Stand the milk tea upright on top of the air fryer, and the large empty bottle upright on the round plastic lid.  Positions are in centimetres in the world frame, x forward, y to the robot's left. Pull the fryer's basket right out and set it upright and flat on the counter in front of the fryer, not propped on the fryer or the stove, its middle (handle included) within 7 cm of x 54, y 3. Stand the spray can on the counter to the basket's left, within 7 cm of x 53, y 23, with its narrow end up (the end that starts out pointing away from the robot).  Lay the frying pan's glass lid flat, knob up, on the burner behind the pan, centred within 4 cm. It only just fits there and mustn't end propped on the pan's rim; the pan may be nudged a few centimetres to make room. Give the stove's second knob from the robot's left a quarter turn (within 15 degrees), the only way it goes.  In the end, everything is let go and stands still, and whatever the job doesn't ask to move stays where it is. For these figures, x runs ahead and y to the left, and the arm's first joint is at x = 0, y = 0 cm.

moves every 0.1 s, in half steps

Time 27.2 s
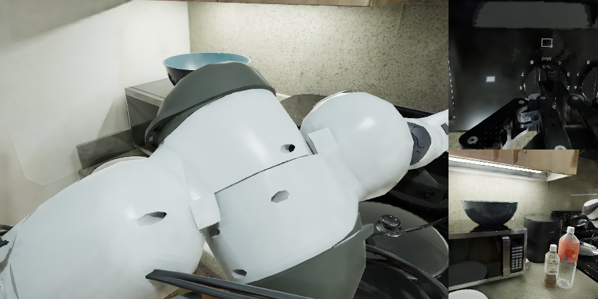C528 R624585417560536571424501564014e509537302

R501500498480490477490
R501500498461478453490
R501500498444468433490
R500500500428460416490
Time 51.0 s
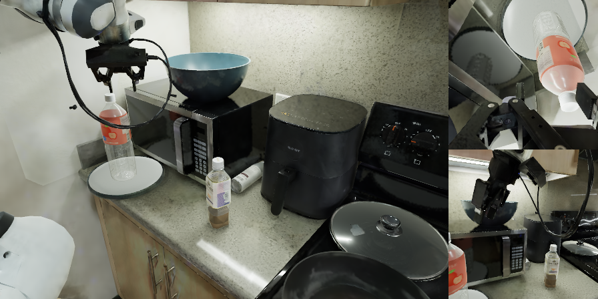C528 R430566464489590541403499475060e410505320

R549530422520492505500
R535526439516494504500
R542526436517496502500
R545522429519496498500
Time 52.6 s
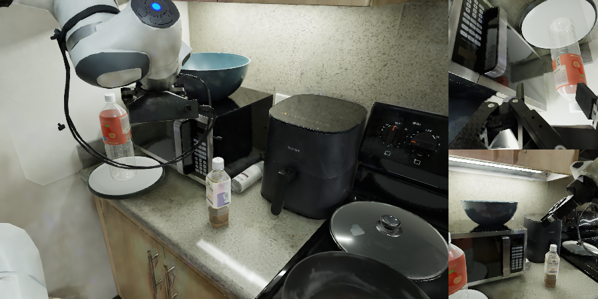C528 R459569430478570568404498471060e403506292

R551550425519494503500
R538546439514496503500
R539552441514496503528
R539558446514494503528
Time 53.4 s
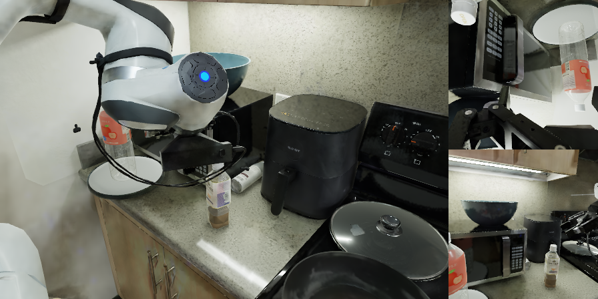C528 R474578417475557578405500469088e408504290

R555584467513494505500
R542574474511496505500
R544580480509496505500
R543584486509496505500
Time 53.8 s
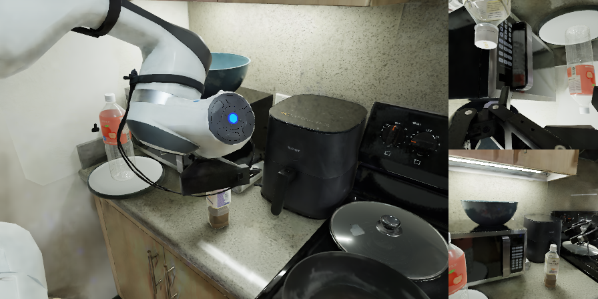C528 R482586414473552581405500469088e416501295

R549592487512496504500
R537578490509496505500
R542582492509496505500
R546584499509496505500
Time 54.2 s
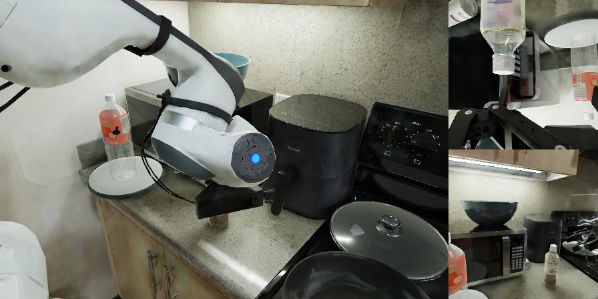C528 R489595412472548583405500468088e426498301

R551588501512496504500
R539576502509496505500
R537576503509496505500
R532570503507496504500
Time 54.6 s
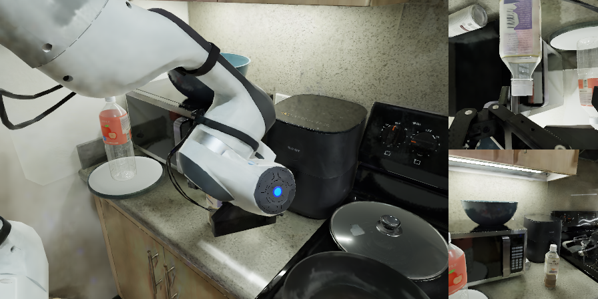C528 R496604412471544585405499468088e439498307

R529566504508496502500
R526560502508496502500
R520556501506496501500
R513548500505496503500
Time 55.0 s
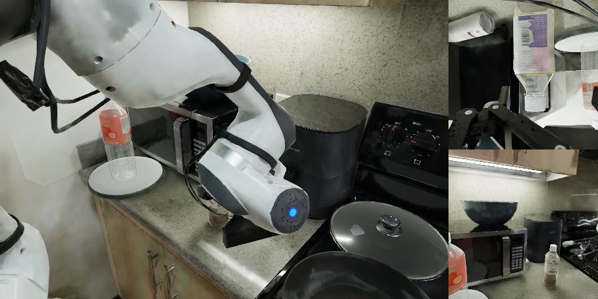C528 R501609412470542586406500467088e448498311

R507542499
R503538499
R501538498
R501538498504498500500
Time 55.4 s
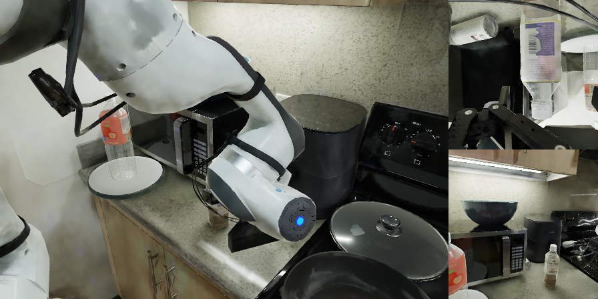C528 R503612412470541586406500467088e453499313

R502538496
R500536496
R496532495
R493526496
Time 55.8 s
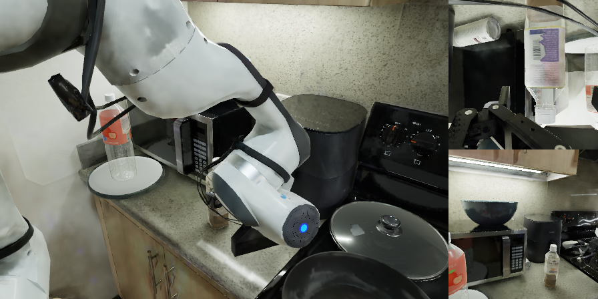C528 R505614412470540587406500467088e455500314

R490524497
R488522496
R488522496
R488520496
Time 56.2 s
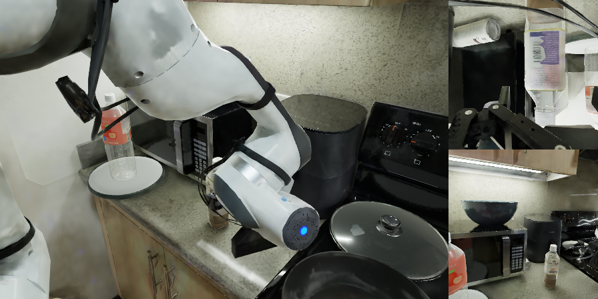C528 R504615412469539587406500467088e457500315

R491516495
R493508496
R495502497
R495498497
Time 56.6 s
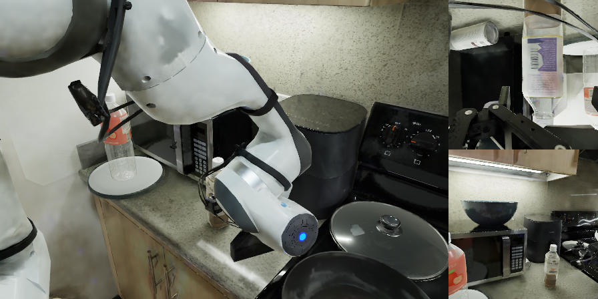C528 R504617412469539587406500466088e458501315

R496496498
R497496496
R497496496
R496496498
R496496498
R496496498
R498496499
R498496499
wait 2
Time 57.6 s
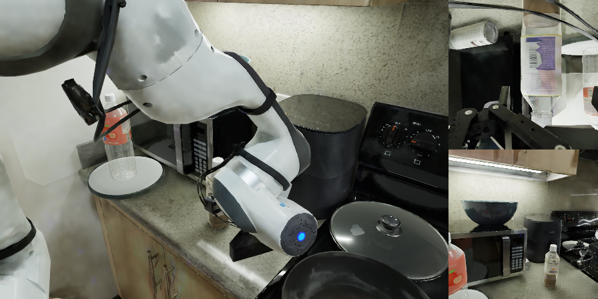C528 R503616412469539587406500466088e457500315

hold
hold
hold
R497506510
R495510520
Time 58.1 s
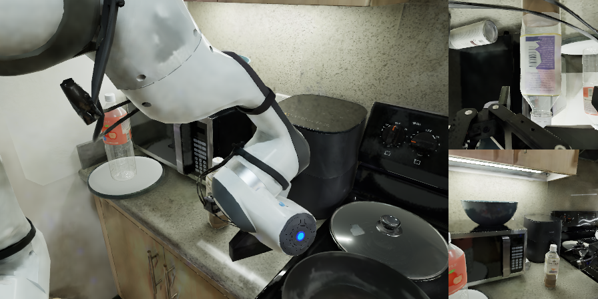C528 R503616412469539587406500466088e457500315

R485522542
R483532556
R485538555
R490540555
